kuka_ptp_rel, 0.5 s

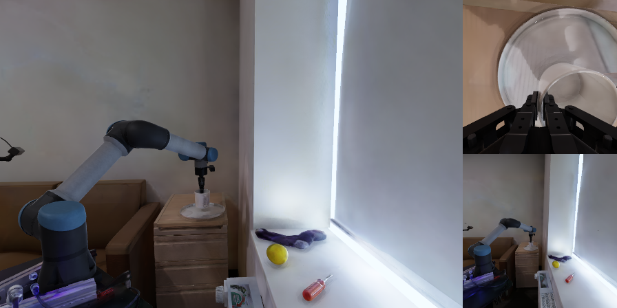R joints -177 -40 58 -108 -90 46, 793 179 110, 1 0 -100, -68 -73 -1, 6. Camera -279 -840 500, 80 59 -11, 59 -80 -1

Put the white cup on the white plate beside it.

PTP_REL {A1 0.03, A2 0.59, A3 0.89, A4 -1.51, A5 0.00, A6 0.03}
GRIP(0.2)
